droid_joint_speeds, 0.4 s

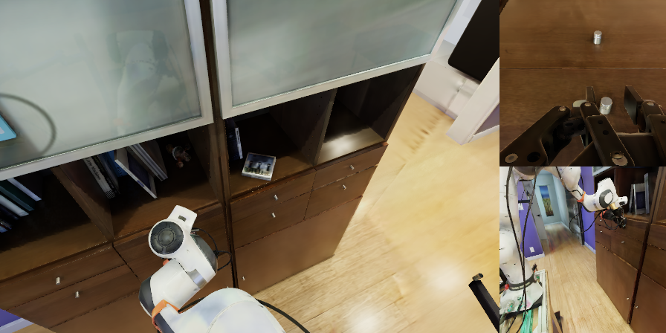R joints 2 16 8 -111 -15 155 20, 715 113 289, 47 1 -88, -2 100 0, 33. Camera 229 63 1123, 61 -27 -74, -40 -92 0

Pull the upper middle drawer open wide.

[0.00, 0.02, 0.00, 0.02, 0.00, 0.00, 0.00, 0.61]
